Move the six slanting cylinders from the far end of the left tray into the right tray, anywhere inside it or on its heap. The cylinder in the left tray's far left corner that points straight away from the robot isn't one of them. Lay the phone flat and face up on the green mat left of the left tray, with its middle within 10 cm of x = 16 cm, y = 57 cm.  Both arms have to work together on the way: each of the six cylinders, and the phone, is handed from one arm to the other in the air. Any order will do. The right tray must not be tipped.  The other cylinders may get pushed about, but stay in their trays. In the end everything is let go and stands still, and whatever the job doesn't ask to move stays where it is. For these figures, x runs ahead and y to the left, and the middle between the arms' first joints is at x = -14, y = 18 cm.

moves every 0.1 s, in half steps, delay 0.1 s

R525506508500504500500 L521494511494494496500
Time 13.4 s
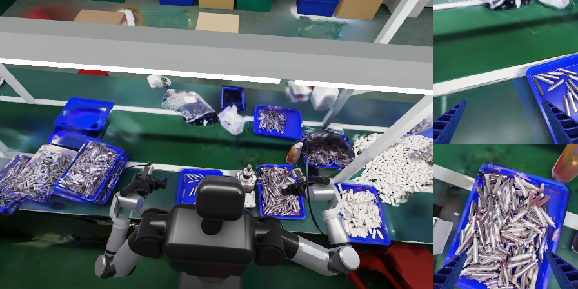C558 R609801374480584551595503532104e622738276 L429800389528559576595497468104e402773275

R549512516502508500500 L540488521487488493500
R582520526504516500500 L560478530483484487500
R602524531504522500500 L564478531477478486500
R609526532504528500500 L564476531477478486500
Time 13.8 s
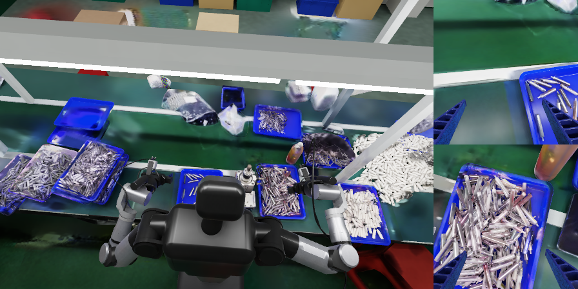C558 R622804378485583553597502524104e622739278 L437798392523566571597486482104e402777289

R609526534506530500500 L560478530477478484500
R611528534506530500500 L554482528475478484500
R611528534504532500500 L552482528475478486500e507472624
R603542533504530500500 L554482530475476484500e508460616
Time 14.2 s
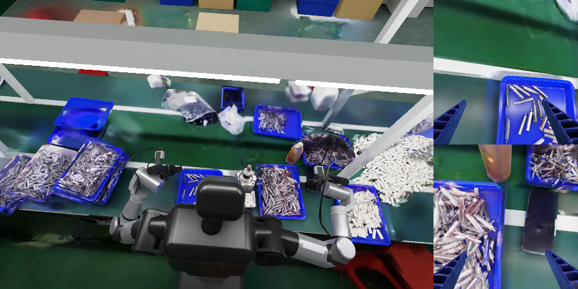C558 R645809385497581559600501503104e623743285 L449795398520577561596472504104e405779316

R594554529506528498500 L552484528473476486500
R561570518504522500500 L552484528475478488500
R533574512502514500500 L556482528479480487500e522454583
R512560503500508500500 L548486525483486489500e510452561
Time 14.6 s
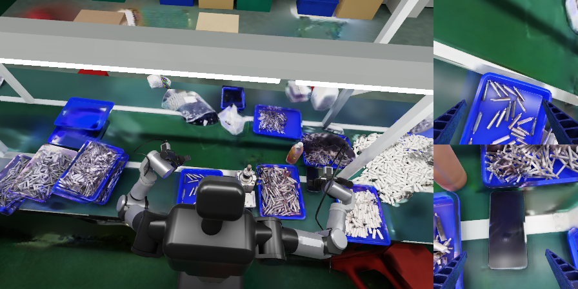C558 R661821390509579561599500485104e621750295 L460791403519585549589465527104e410772337

R504540502 L538488523488490495500
R502518502 L521494513494494496500
R500506502 L506498504e498492506
hold
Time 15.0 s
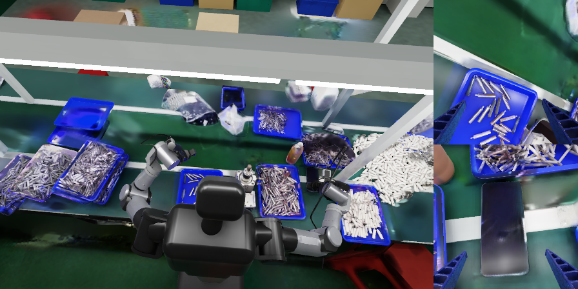C558 R662829390510579560598500483104e619754297 L466789407520587544586463535104e413766345

hold
hold
hold
R496510502500498500500 L523500506494494496500
R494518504500494500500 L543498513487488493500
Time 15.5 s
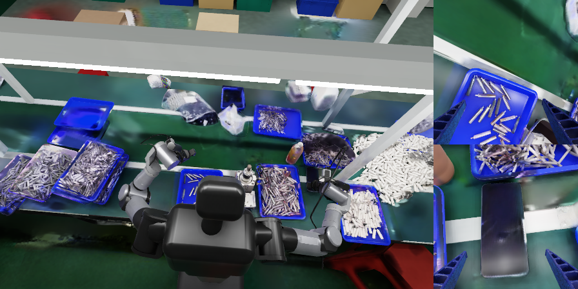C558 R662829390510579560599500483104e619754298 L467789407520588544585463537104e413765346

R494526502 L557494518481484489500e536466548
R498528502 L563494517475478486500e540460549
R498528500 L558494520475476486500
R500526500 L555496518473476486500
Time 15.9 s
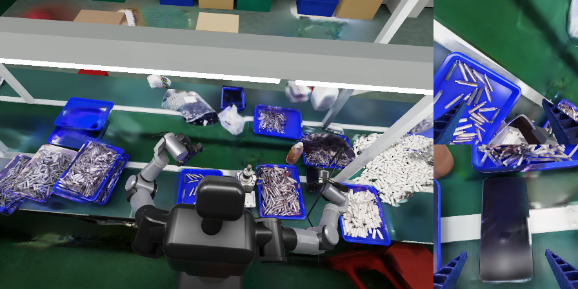C558 R661834391509579561599500485104e617757300 L479788410523592533575462554104e421759355

R500522500 L551496514473474484500
R500520500 L549494515473474484500e526462528
R500512500 L547494515473476484500e518454527
R498508500 L543496519475476486500
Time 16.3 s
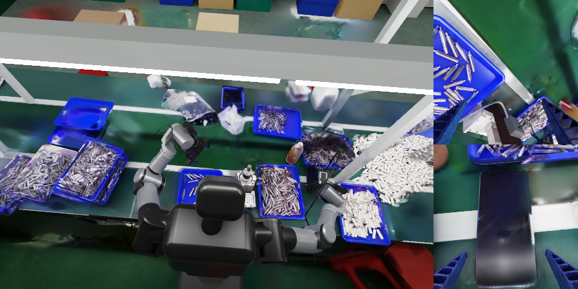C558 R662838391509579561599500485104e616759302 L490787413529594519559467574104e430754361

R500502502500500500460 L549498516475474486500
R500502500500500500460 L551494516475474484500
R500500500500500500460 L555492516473476484500e531460518
R500500500500500500460 L557492518473474484500e533454518
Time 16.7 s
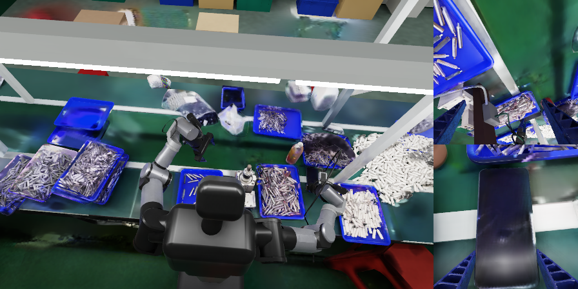C558 R662839391509579561599500485078e616759302 L501787416538592507540477589104e439749365

R497490488500500500460 L550496522479476489500
R496478474500500500460 L551496516481482489500
R498444470 L543496513485488491500
R496420472 L533496512489490493500
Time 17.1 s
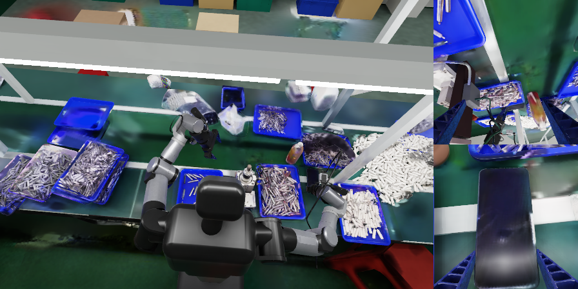C558 R661836387509579560599500485078e617757297 L512786420545589499525489596104e447742367

R490398477502488498490 L517496507496494496500
R484392475500482498490 L504496502
R467394482500478498490
R443402488500474498490 Le492488503
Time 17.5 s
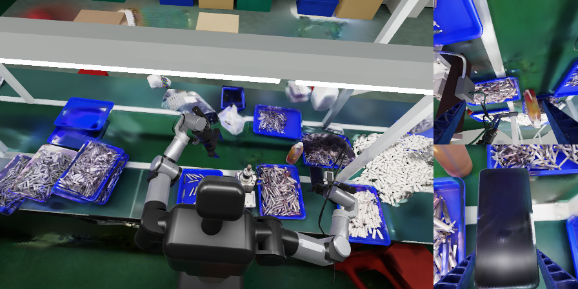C558 R658816382504579561600500493078e622746286 L515785421547588498521491597104e450740368

R418430498500470498490 Le492486503
R400454507502468496490 L496500502
R389472520500464498490
R388476532500464498490
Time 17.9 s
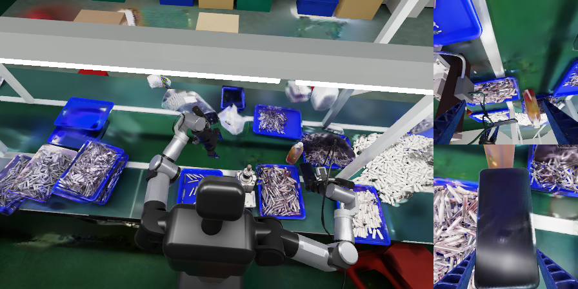C558 R640803382492580560599499515078e623739281 L515785421547588498521491597104e449739368

R389476544502462498490
R391480550500460498490
R398478556500460498490
R402476559502460498490
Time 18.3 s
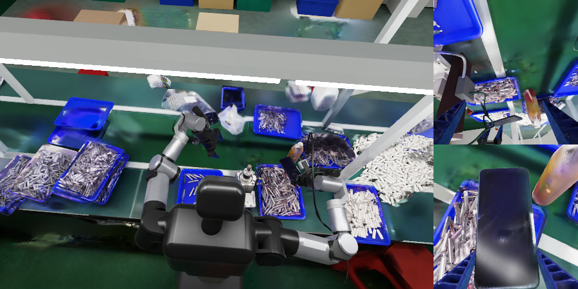C558 R618799391477580555591497542078e624738289 L515785421547588498521491597104e449739368

R408478561502464498490
R412478562502464498490 Le496488502
R414478562502464498490 Le496488502
R416476562502466498490 L498504502
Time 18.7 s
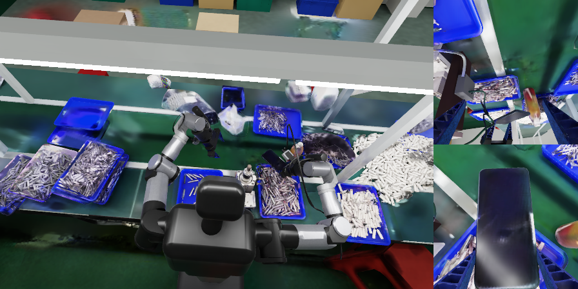C558 R599796403464580547575495566078e622739306 L515785421548588498521491597104e448738368

R414476560502466498490
R414476560502466500490
R406480561502466500490
R402484559502466498490
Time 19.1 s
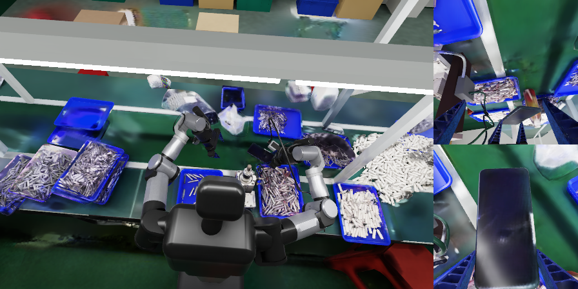C558 R580792415454581537556494583078e615742325 L515785421548588498521491597104e448738368

R393492546502468500490
R392498534502470500490
R390512506502472500490
R391518488502476500490
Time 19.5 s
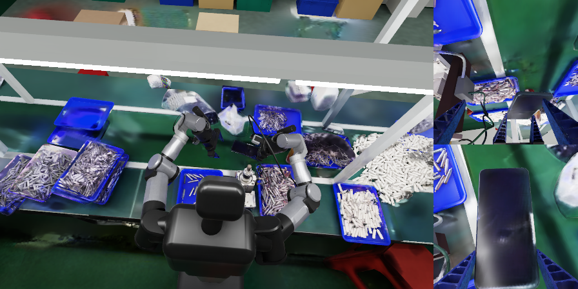C558 R558792423447581527535492593078e602744341 L515785421548588498521491597104e448737368

R406520477500480498490
R418514476502484500490 Le496490502
R443508482502490500490 Le496488502
R459508485 L496502502
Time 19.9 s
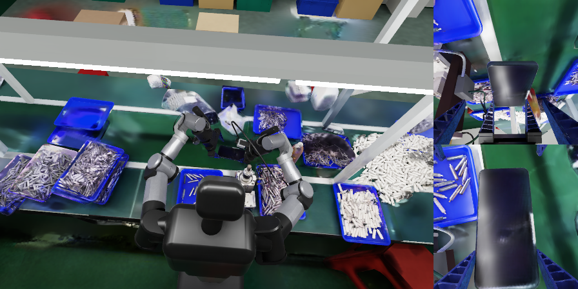C558 R540796419445581520522491597078e597748344 L516785421548588498521491597104e447737368

R479502493
R492500497
hold
hold
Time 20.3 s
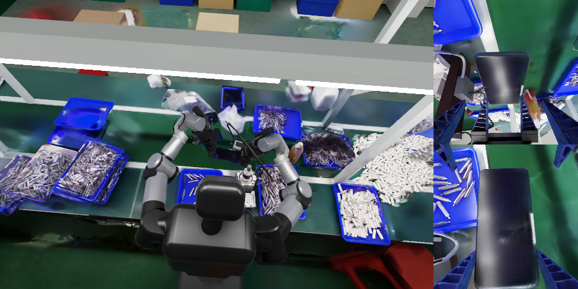C558 R536797417445581519521492597078e596749344 L515785421547588498521491597104e447736368

hold
hold
hold
hold
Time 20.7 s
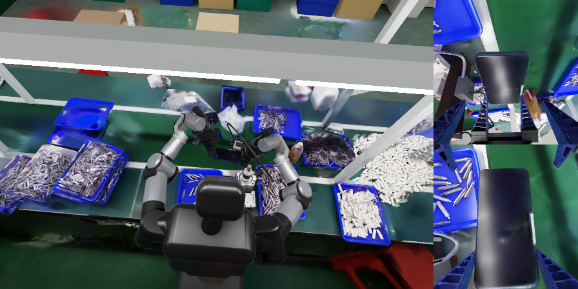C558 R536797417445581519521491597078e596749344 L515785421548588498521491597104e447737368

L510522499
L522544496
L524554494
L522548496
L518538497
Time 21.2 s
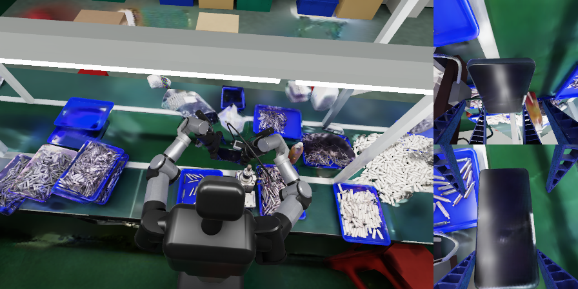C558 R536797417445581519521491597078e596749344 L519793421548588498521491597104e450739368

L514532497
L508520499498500500460
L504512498498500500460
L504504500500500500460
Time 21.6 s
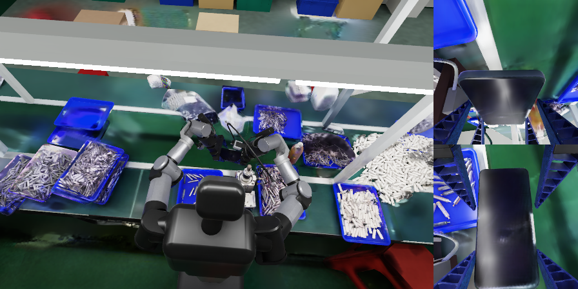C558 R536797417445581519521491597078e596749344 L522798420548588497521492597084e453741367

L504502500500500500460
L502502500500500500460
L502500500500500500460
R498498500500500500526
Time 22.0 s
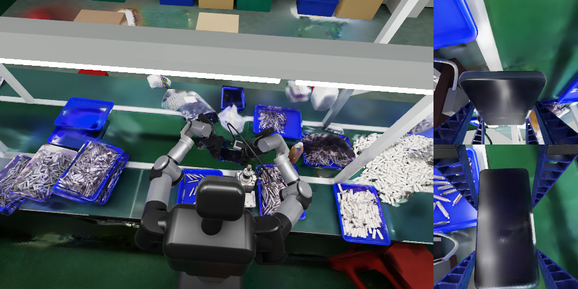C558 R537797417445581519521491597078e596749344 L522799420548588497521492597079e453741367

R500496500500500500526
R514478495500500500521 L482500503
R531462490 L463502509
R532464494488512495500 L431504511
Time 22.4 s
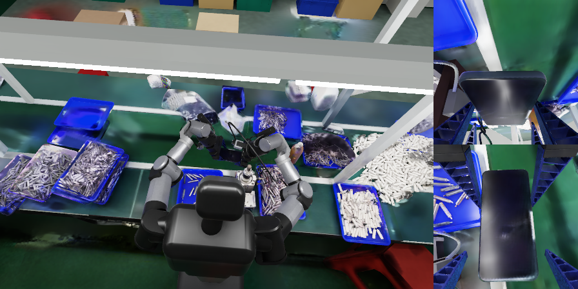C558 R538793416444581519521492597103e597747344 L519799421547588498521492597079e451741367

R522478494477524492500 L410504508
R514484497475526492500 L392510498
R514490497473526494500 L391512484
R512490497472528498460 L391518468498500500490
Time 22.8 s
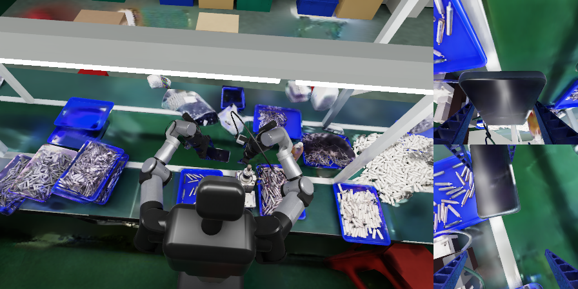C558 R542788415450585515537506593103e596742347 L500801422547588498520492598079e437745365

R514490497472528500460 L399522455
R514490497472528502460e485464517 L400526445496500502490
R512490497472530504460e487464515 L401526441
R518492501472532504471 L403524441498500502490
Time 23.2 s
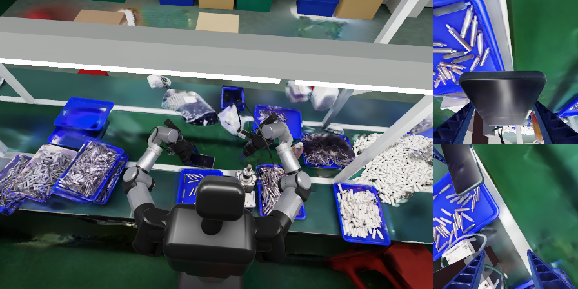C558 R543785414450586507555525580048e592736351 L477806413546589496519494598079e417750357

R516492497471530508488 L401526441496500502490
R514490497473532512500 L402524443
R514488499475534514500 L400526441498498500490
R514488499479528512500 L401526441498498502490
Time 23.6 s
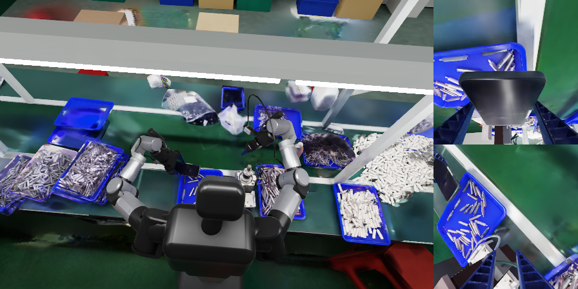C558 R545782414445583502569544558028e590733353 L456812401545589495519496598079e401752344

R512488499481524511500e508484497 L402526443496498502490
R508490497487518509500e512484495 L402524445
R518498501492514503500 L400526443496498502490
R510500499496506502500 L404534443
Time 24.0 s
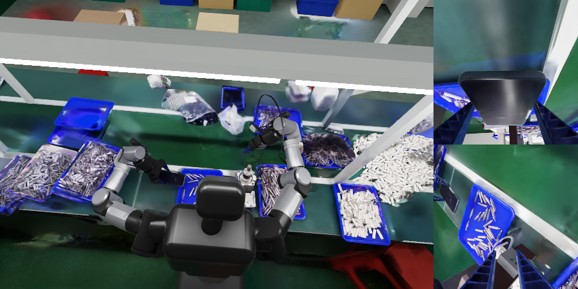C558 R547779414438579502572556541028e590730353 L435817389544589494518498598079e390751331

R506504500 L404540447
R504504498 L421564456496496502490
R504504498 L439584466496496502490
R506504500 L470580478
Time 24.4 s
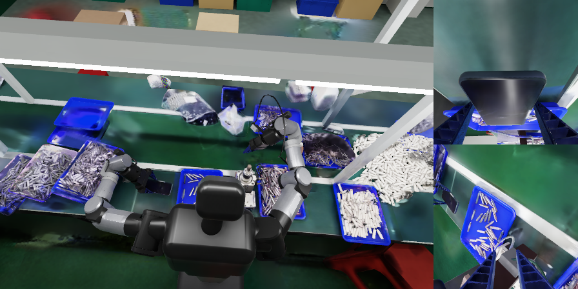C558 R547779414437578502572557539028e591730353 L417829380543590493518499598079e386751323

R506504500 L485568489
R504504498e508488497 L498542500
Re508486497 L500524500e512520501
R504502502 L500508502
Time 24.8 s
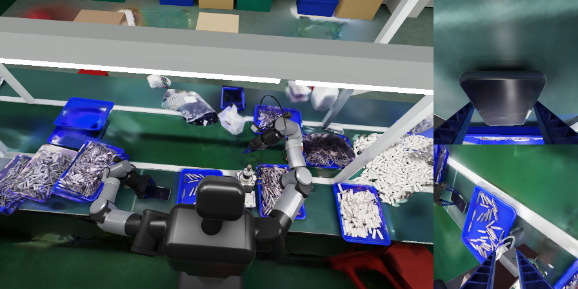C558 R547779413437578502572557539028e592729352 L414841377543590492517501599079e389757323

hold
hold
hold
hold
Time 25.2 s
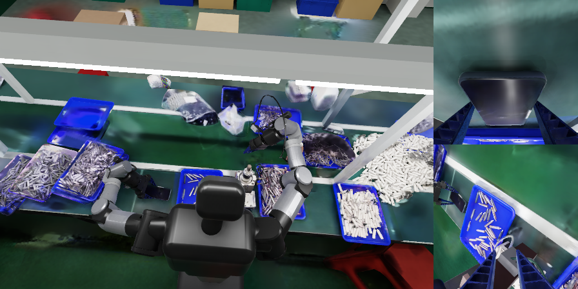C558 R547779413438578502572557539028e592729352 L415842378543590492517500599079e390758323

hold
hold
hold
L498498500500498500526
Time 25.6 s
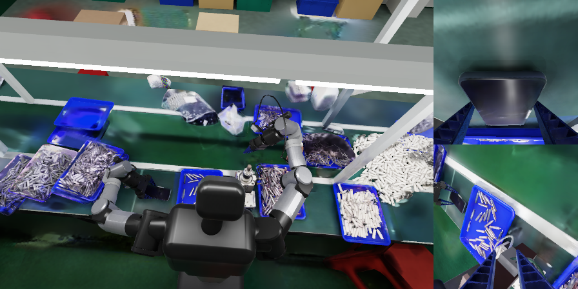C558 R547779413438578502572557539028e592729352 L415842377543590492517500599079e390758323

L498498500500498500526
L500478502500500500521
L504460500
L510430503504506504500
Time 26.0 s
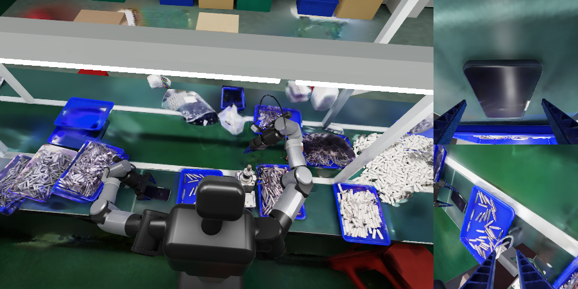C558 R547779414438578502572557539028e592729352 L414839378543590492516501599103e389756323

L520410503504510506500
L561420512507516510460
L595444515507520514460
L618468518509524513460
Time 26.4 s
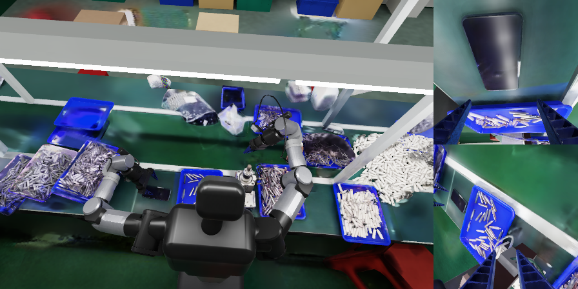C558 R547779414438578502572557539028e592729352 L423823379537593492523499597080e386750323

L620484521511526515460
L626490519511528515464
L626488521511528517480
L624490521511528517494
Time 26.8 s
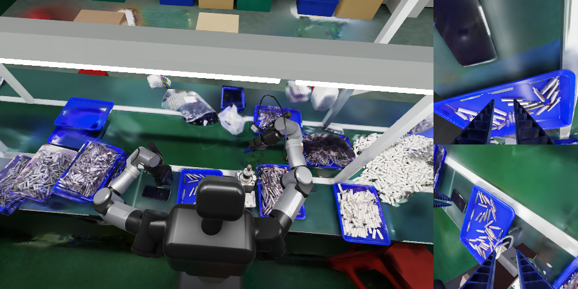C558 R547779414438578502572557539028e592729352 L447820384524597494540496592025e394753335

L624490521511530517500
L622488521511528517500
L620490523509524515500
L618500524509522515500e609478570
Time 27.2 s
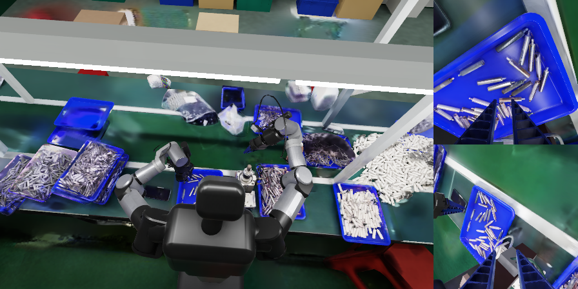C558 R547779414438578502572557539028e592729352 L473818389511599498558495582022e413756352

L616510524509520515500e615472560
L584536518507516512500
L555560512505510508500
L520558505502504506500
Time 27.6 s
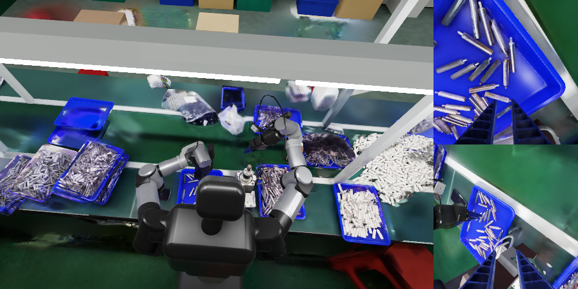C558 R547779414438578502572557539028e592729352 L494822393502600503569496573022e433754362

L506544500
L498524502e502498502
L500510498e500492504
hold
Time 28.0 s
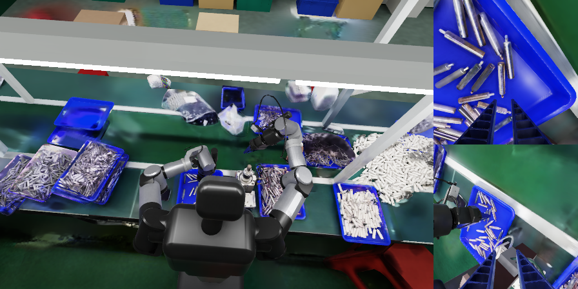C558 R547779414438578502572557539028e592729352 L495830393500600503570497572022e436756361

hold
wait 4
L498516500
L496532498
L494538496
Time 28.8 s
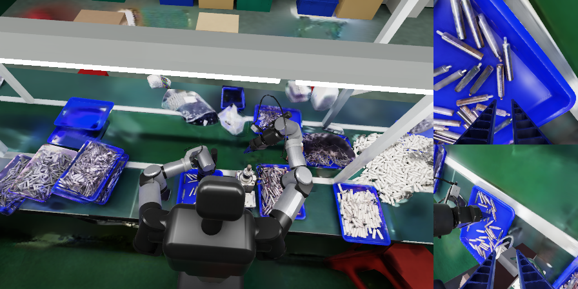C558 R547779414438578502572557539028e592729352 L495832393501600504570497572022e436756361

L498534498
L498528500
L498522498
L498514500
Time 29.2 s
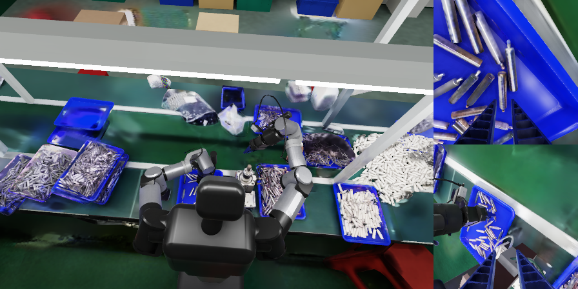C558 R547779414438578502572557539028e592729352 L495838393501600504569497572022e437758360

L500510500
L500506500500500500479
L500504500500500500479
L500502500500500502491
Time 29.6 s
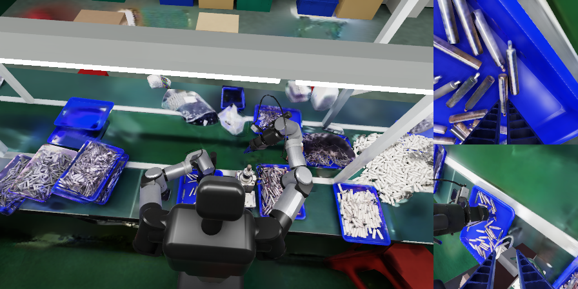C558 R547779414438578502572557539028e592729352 L495839393501600504569497572010e437759360

L500502500500500502491
L498482500500500500491
L498460500
L510424505508506493491
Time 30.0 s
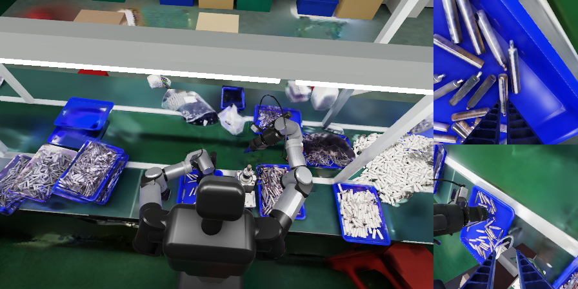C558 R547779414438578502572557539028e592729352 L494837392500600503569498572010e436758360

L521402507513514487491
L539398511521520480491
L555402514528524474491
L567416515530526472491
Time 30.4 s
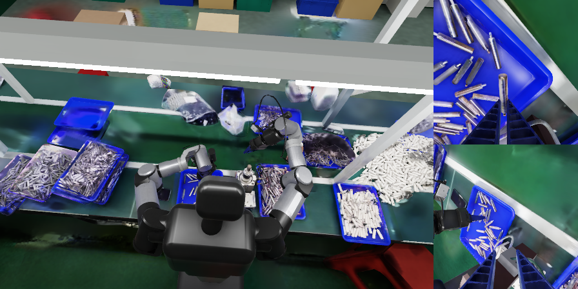C558 R547779414438578502572557539028e592729352 L500818394512598514575482563010e430752362

L571428517528528474491
L571434515528526474491
L567434517528524474491
L567436515526526474491
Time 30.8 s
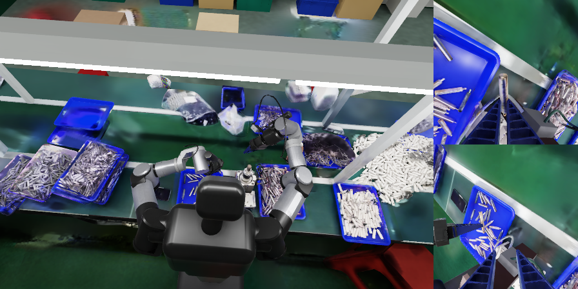C558 R547779414438578502572557539028e592729352 L515803398535589530579455541010e427751361

L569436517528526474491e501518492
L576434521528524474491e514522495
L586432518526524474491
L582454528522518478491
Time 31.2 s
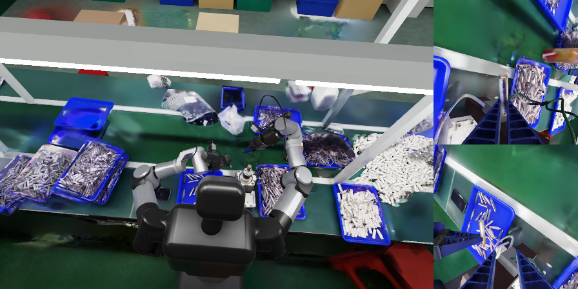C558 R547779414438578502572557539028e592729352 L530790402557573538574434514010e428753361

L579480532517514483491
L554506524507508491491
L532518520
L513514511
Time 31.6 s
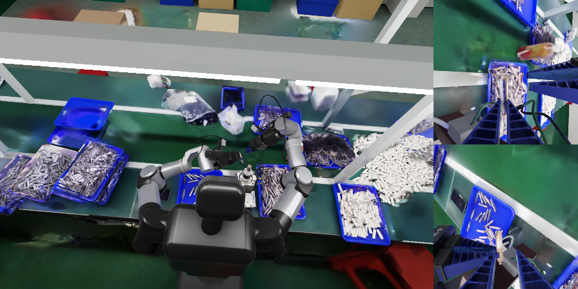C558 R547779414438578502572557539028e592729352 L544786407568562539567426501010e434755361

L504504504
hold
hold
R490514499
R480528499
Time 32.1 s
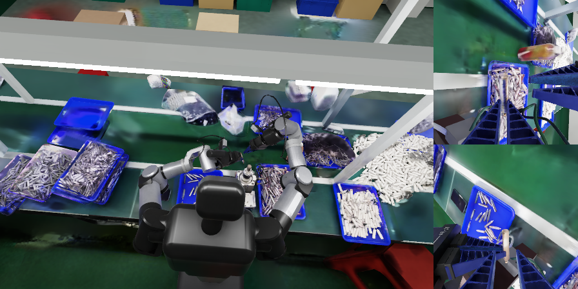C558 R547780414438578502572557539028e592729352 L545787408568563539568426501010e436756361

R476534496
R478530496
R484524497
R488518497
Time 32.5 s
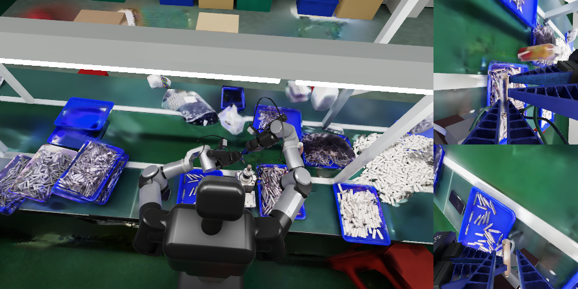C558 R543785414437578502572557539028e592732352 L545787408568563539568426501010e436756361

R492512499500500500472
R496508498500500500472
R498506498498500500487
R498504496498500500492
